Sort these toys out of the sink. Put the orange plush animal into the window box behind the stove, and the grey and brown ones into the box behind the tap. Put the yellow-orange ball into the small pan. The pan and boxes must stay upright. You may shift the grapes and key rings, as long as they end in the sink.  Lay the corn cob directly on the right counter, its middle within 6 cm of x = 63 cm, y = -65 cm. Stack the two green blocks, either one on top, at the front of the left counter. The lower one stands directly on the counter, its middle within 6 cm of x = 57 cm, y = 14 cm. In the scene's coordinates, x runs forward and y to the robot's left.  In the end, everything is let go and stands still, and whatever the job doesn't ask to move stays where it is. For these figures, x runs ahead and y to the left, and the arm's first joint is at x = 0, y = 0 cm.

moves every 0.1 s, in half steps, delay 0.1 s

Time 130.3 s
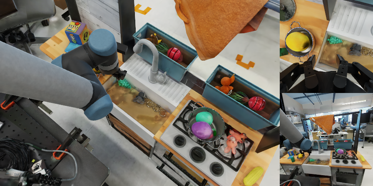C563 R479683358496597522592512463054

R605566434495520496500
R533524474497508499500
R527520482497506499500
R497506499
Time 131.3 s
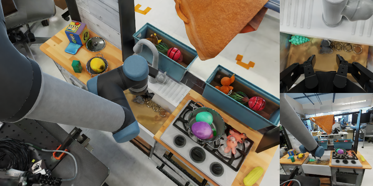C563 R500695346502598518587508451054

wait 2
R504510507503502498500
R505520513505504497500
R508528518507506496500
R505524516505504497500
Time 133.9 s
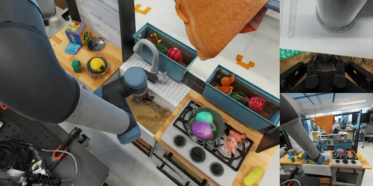C563 R503713354507597524585507447032

R500502500501500502474
R499502498500500500475
R499500498500500500475
hold
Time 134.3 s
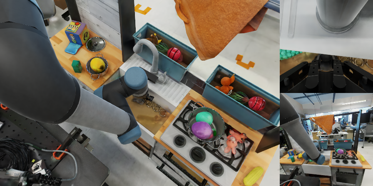C563 R503713354507597524585507447025

hold
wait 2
R501494497
R500488496
R499478494
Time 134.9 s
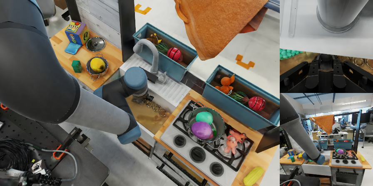C563 R503713354506597524585508447025

R499468494
R501462495499502498490
R501462495
R503462494498504497490
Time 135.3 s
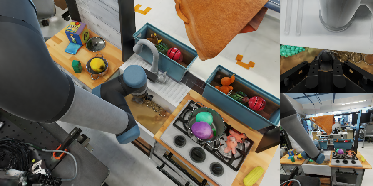C563 R502709353507597524584507447025

R500460493
R500458493500504496490
R499460494501504497490
R500462493500506496490
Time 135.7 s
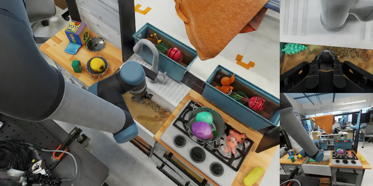C563 R502703352508597523583506445025

R499462491498508497490
R498460489499508494490
R497460490499508494490
R497462490498510492490
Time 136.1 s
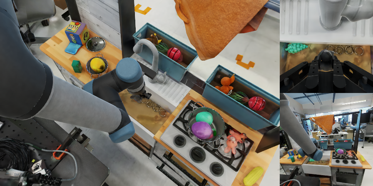C563 R501698350511597521581503441025

R496462489498512492490
R494462490498512492490
R494464490498512492490
R493466488497514490490
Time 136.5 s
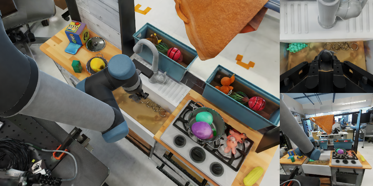C563 R500693348516597519577500436025

R491466484496518489490
R490466483495520487490
R491468484496520489490
R495476491498512492490
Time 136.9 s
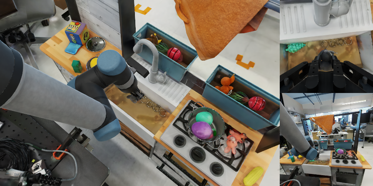C563 R497688344524596513569492428025

R499484498
R502490503
R502492503
R502492503
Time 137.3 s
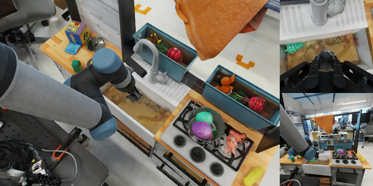C563 R497687343527596511566490425025

R501494502
hold
hold
hold
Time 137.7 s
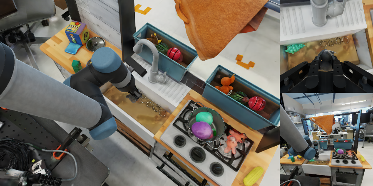C563 R497686344527596511566490425025

hold
R511490503501504495490
R541464511506514483490
R578424522516530468490
R607382528527546452490
R617348529540556442490
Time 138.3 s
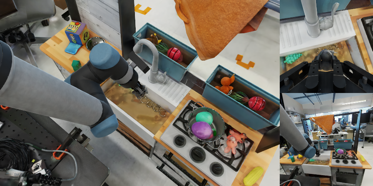C563 R506678346541590513555487418025

R612324525550558438490
R597316520556556442490
R574326512556548449490
R550358506547538458490
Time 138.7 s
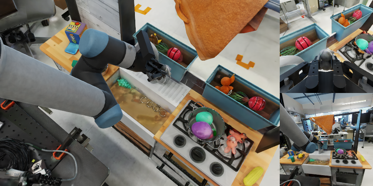C563 R525647350575564516519501402025

R526406501532522472490
R512456500515510486490
R504488500
hold
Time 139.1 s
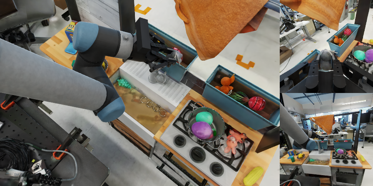C563 R529631350587548515507518402025

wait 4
R507506508500508504490
R514510515499516510490
R519514521499522514490
R518516522499522514490
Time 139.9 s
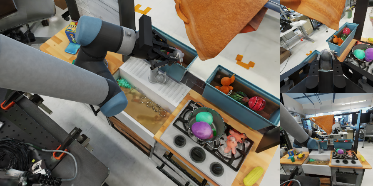C563 R531632352586551510501518402024

R518520522499522514490
R518522522499520514490
R517522520499520514490
R517522520499520514490
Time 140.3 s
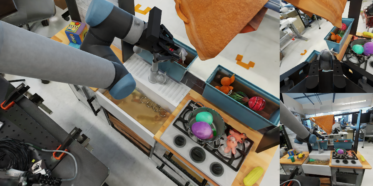C563 R535634356582558498486517402024

R515524521498522513490
R517526520498520513490
R514528520498520513490
R516528519499520514490
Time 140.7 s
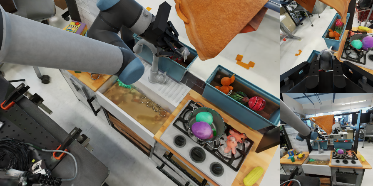C563 R538636360576564488472515405024

R516528519499520514490
R516528519500518512490
R515530517500518512490
R515532517500518512490
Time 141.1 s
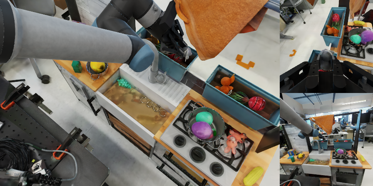C563 R541640363569570479460512409024

R514534515500516512490
R512536512499514510490
R511538510498512508490
R511536510498512508490
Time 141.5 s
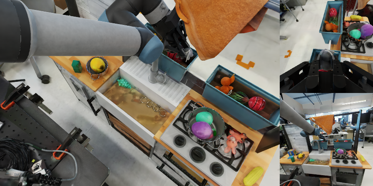C563 R544644365562574473450510414024

R509532507499508505490
R505528504499506505490
R503526501
R502526499
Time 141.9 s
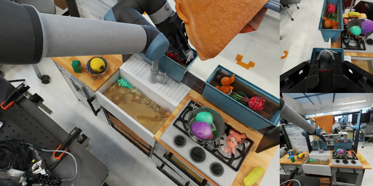C563 R545648367558575469446508416024

R499520498
R499516498
R499512498500500500520
R499512498500500500520
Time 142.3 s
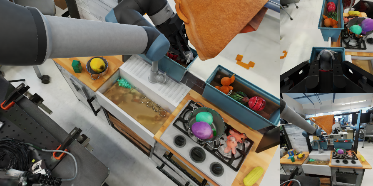C563 R546650367558576469445507417024

R499510498498500501520
R499510498498500501514
R499508498
R499504498
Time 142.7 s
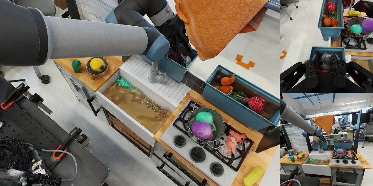C563 R546651367558575469445507417044

hold
hold
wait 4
R496490500501496497500
R493478500501490495500
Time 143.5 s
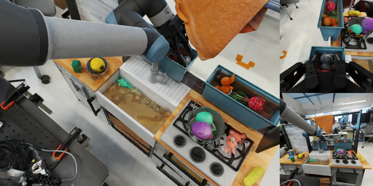C563 R546651367558575469445507416044

R488468500502486492500
R491470501501490495500
R492470498501486490500
R491468496504482486500
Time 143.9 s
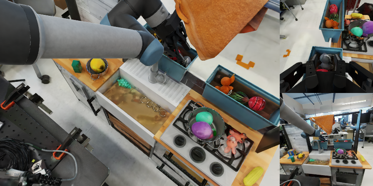C563 R544648366562573473452509413044

R490464494503474482500
R490464494504476484500
R490466492503474482500
R489466490505472481500
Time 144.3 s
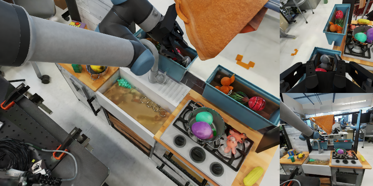C563 R542644365572567484466514407044

R491466489504470479500
R491466489504470479500
R491466489504470479515
R491468489506468478515
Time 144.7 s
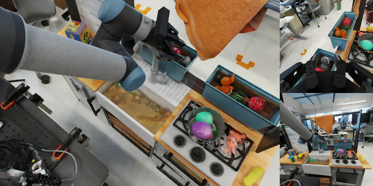C563 R539640363581558499485520403044

R491468489506468478515
R490470487506468478500
R493478492501480486500
R498486497500492493500
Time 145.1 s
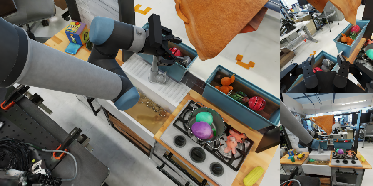C563 R537636361586547518507523403059

R501490502
R501492502
R501492502
R501492502
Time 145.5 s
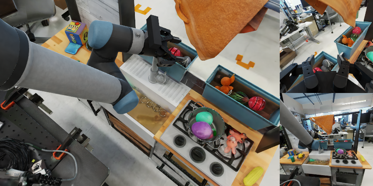C563 R537636360587546519509522403059

R501494502
R501496502
R501496502
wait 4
R499500498497498502500
R499500494490492506500
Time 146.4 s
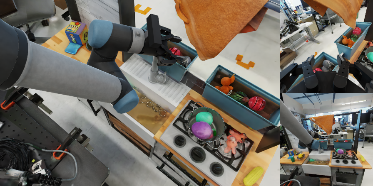C563 R537635360587546519509522403059

R496502489478484513500
R491506480468476521500
R481508472462468527500
R469510463458462531500
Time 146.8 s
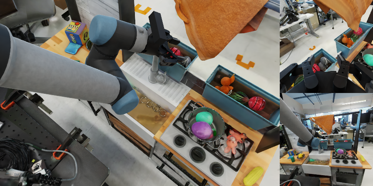C563 R537635359582554520516512402059

R456510456458456536500
R439508452461452537500
R426506448467448538500
R416502447473448537500
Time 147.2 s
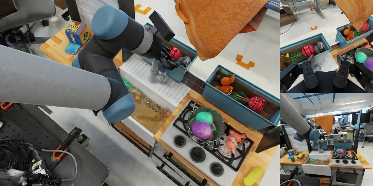C563 R528636351559577523545493411059

R411500450481452534500
R414496456488458530500
R420496463493464527500
R437496472496472521500
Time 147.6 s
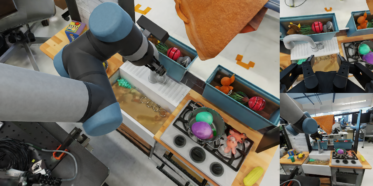C563 R512636343534590527570495429059

R459498482498482513500
R481500491499492505500
R495502496
R498504497
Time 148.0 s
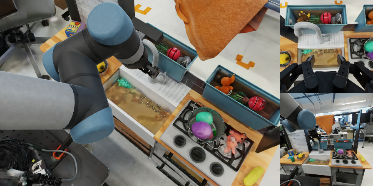C563 R506635340524593529577500436059

R499504498
R499504498
R499504498
hold
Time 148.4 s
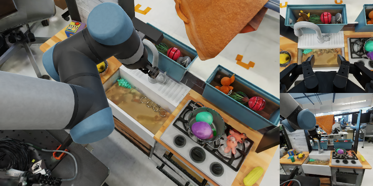C563 R506635340524593529577500436059

hold
hold
hold
hold
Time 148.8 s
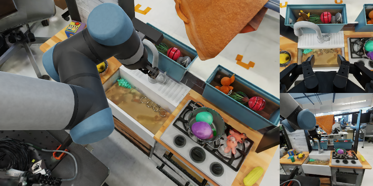C563 R505635340524593529577500436059

hold
hold
hold
hold
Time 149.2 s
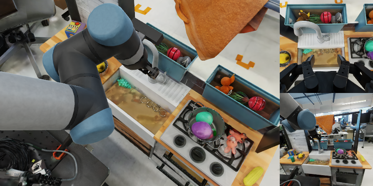C563 R505635340524593529577500436059

done
